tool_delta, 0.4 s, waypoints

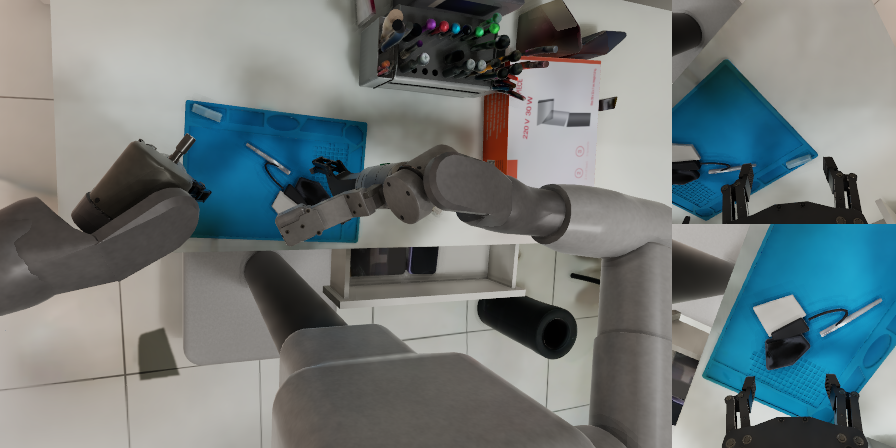R 201 671 -37, -15 99 -7, -43 0 90, 72. L -29 638 -3, 7 99 7, -77 1 63, 72. Camera 892, 31 94 -13, 95 -31 0

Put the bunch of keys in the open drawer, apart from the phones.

R501501563500500502501 L500500500500500500501
